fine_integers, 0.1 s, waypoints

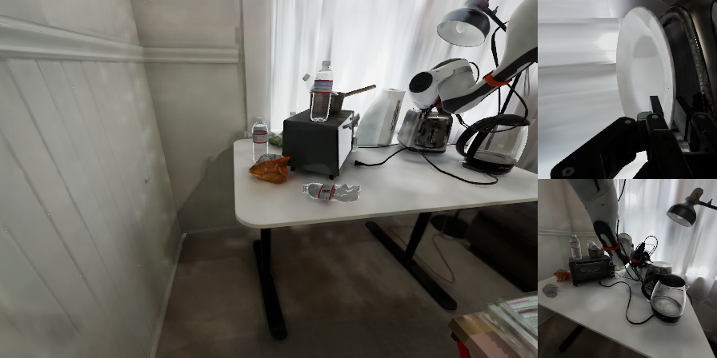R 802 -242 207, 53 -77 -37, -22 30 -93, 18. Camera -88 684 381, 87 -16 -46, -18 -98 0
80205,-24224,20658,-7124,22464,-15337,1788

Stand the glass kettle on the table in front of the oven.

77285,-20434,24854,-7500,23350,-14165,3030
